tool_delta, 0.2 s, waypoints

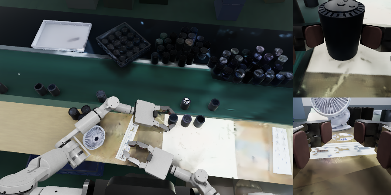R -107 1226 320, -90 5 43, 44 4 90, 42. L 198 1243 509, 92 39 -5, -8 5 -100, 38. Camera 1278, 1 88 48, 100 -1 0

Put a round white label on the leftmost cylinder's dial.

R514521468500500499499 L497502500500500499488
